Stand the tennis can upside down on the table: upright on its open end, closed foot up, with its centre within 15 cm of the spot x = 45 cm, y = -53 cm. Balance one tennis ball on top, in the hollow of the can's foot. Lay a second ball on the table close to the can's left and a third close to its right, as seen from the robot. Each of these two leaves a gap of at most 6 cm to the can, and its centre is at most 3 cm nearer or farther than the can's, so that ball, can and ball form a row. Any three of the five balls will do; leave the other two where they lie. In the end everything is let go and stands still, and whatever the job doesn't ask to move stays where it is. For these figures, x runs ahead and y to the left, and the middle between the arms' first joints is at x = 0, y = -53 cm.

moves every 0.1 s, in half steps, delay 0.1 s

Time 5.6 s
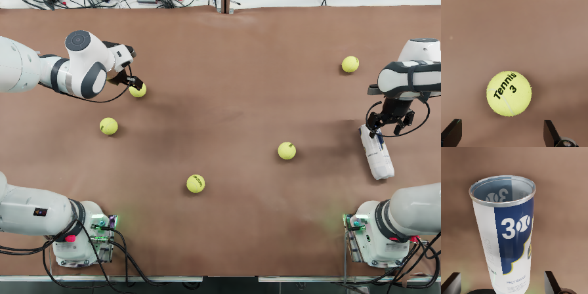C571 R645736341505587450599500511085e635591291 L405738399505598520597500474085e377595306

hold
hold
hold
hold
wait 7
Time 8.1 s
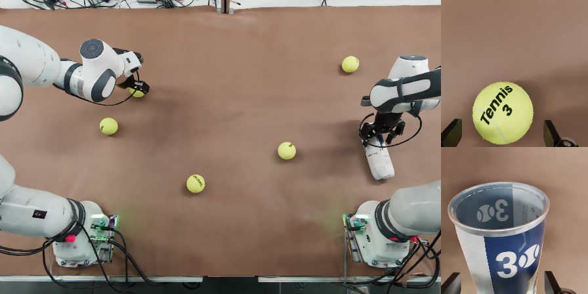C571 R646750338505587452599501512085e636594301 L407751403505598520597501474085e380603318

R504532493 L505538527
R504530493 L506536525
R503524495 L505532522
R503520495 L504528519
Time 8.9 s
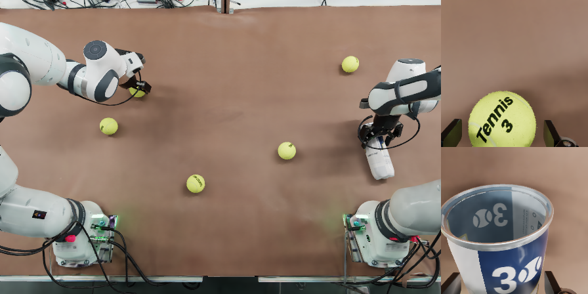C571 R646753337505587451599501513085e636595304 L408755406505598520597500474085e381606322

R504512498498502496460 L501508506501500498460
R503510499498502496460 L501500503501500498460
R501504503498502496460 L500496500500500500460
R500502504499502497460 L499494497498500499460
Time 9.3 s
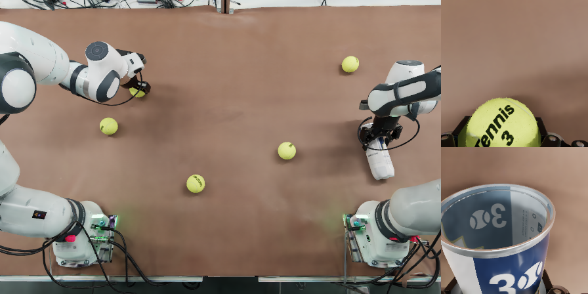C571 R646755336505587451599501512074e637596305 L408758407505598520597500474066e381608324

R500502504499502497460 L499494497498500499460
R500502504499502497460 L498494496498500499460
R500502504 L498494496498500499460
R500502504 L499496494
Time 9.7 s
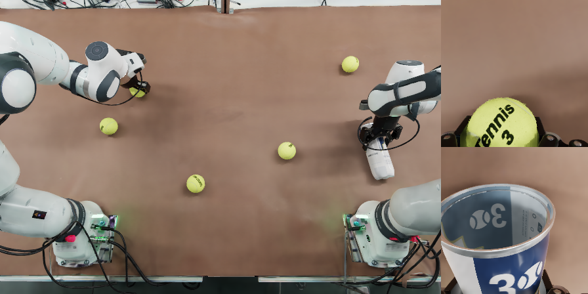C571 R646755336506587451599500512074e637596305 L408757407505598521597500474064e381608324

R500502504 L499496494
R500502504 L499496494
R500502504 L499496494
R500502504 L499496494
R500502504 L499496494
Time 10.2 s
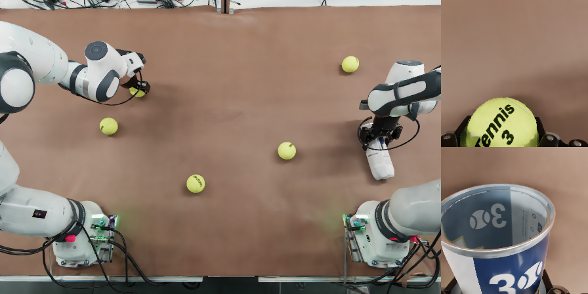C571 R646755336506587451599500512074e637596305 L408757407506598520597499475064e381608324

R498502503 L498496496
R498502503 L499496497
R498502503 L499496497
R498502503
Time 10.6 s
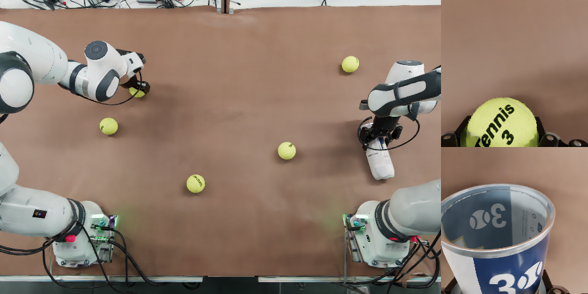C571 R646755336506587451599500512074e637596305 L408757407506598520597500475064e381607324

R498502503
R498502503
R498502503
R498502503
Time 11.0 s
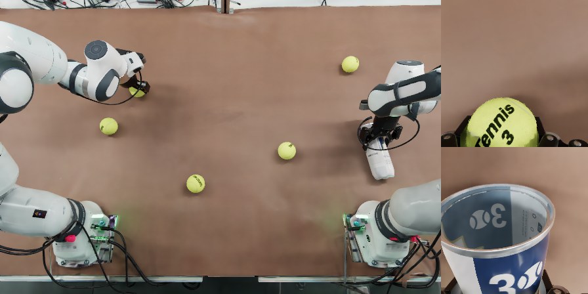C571 R646755336506587451599500512074e637596305 L408757407506598520597500474064e381607324

R498502503
R498502503
R498502503
R498502503
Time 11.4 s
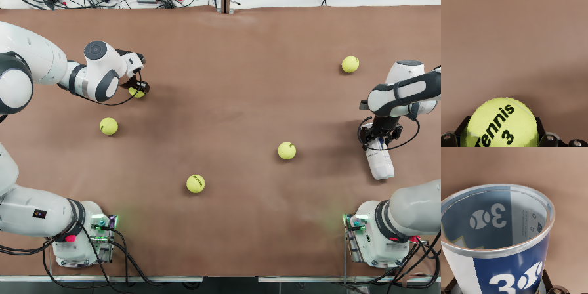C571 R646755336506587451599500512074e637596305 L408757406506598520597500474064e380607323

R497474505 L501478503
R497446505 L501456503
R479428527498512499490 L507434500
R460414548500522500490 L509418496
R440422566500530500490 L522422488
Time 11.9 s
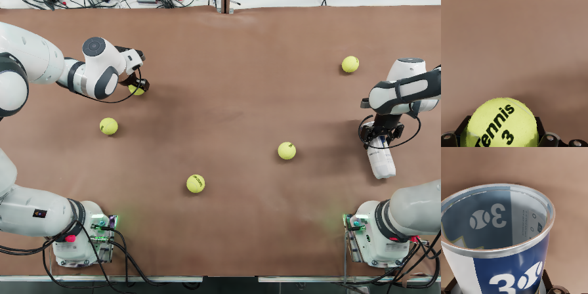C571 R647751338506586450600499509074e636595303 L409752407506598520597499474064e380605321

R420436575501536503490 L532432482
R413454571500536504490 L536448480
R410468571499538506490 L553462476
R409476573496540507490 L567472476
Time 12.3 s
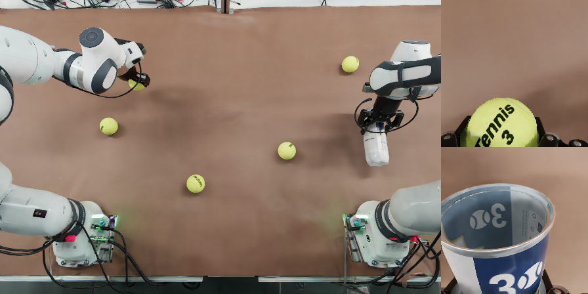C571 R640744348500588452600497493074e635594301 L413741405506598520596500472064e380599313

R415484567495538508490 L569480477
R413488571495540508490 L579486476
R412490572495542508490 L583488477
R416490566495538508490 L575492481
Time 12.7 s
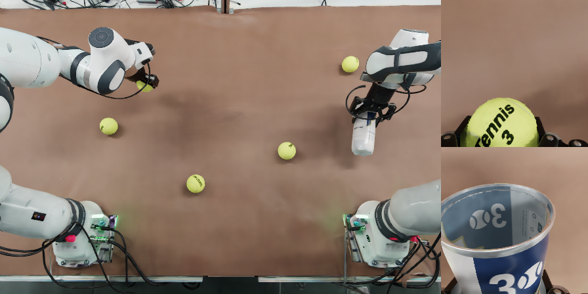C571 R632742358490588454597497474074e635596306 L424738401507598519596498472064e382598309

R415488567495538508490 L580494482
R412486570496540510490 L582496485502496504490
R416486563496538510490 L575498490502496504490
R414484566497538508490 L581502492502496504490
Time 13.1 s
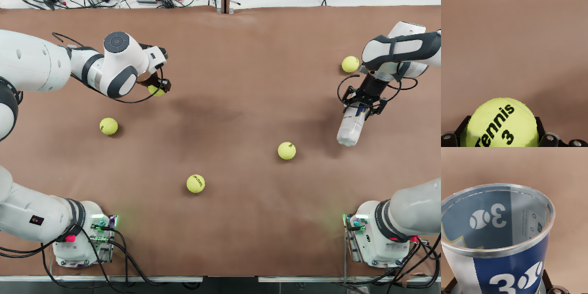C571 R625743367482588456590497456074e634599311 L436737396508598519596498473064e385598308

R412486570497540508490 L584508494502496504490
R415486567497538508490 L578510497502496504490
R412488572499540509490 L584518498502496504490
R410488576499542509490 L588524499501496506490
